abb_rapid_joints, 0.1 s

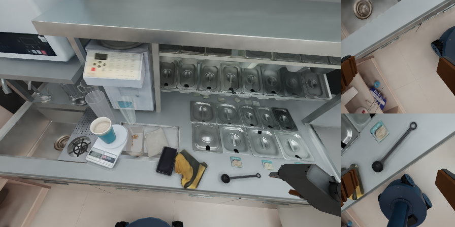R joints 67 5 -114 -74 -113 -103, 381 -501 414, 27 3 -96, -66 -72 -21, 68. L joints -73 5 -115 -110 117 0, 381 496 415, 28 -4 -96, -56 -82 -13, 68. Base. Camera 299 -115 908, 59 -3 -81, -1 -100 3
T_ROB_R: MoveAbsJ [67.2,5.4,-113.9,-73.6,-113.4,-103.1], vmax, fine, tool0;
T_ROB_R: g_MoveTo 68.0;
T_ROB_L: MoveAbsJ [-72.6,4.8,-115.2,-110.2,117.0,-0.2], vmax, fine, tool0;
T_ROB_L: g_MoveTo 68.0;
Set_base [0.0,0.0,0.0];

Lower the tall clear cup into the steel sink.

Set_base [10.2,0.2,0.0];
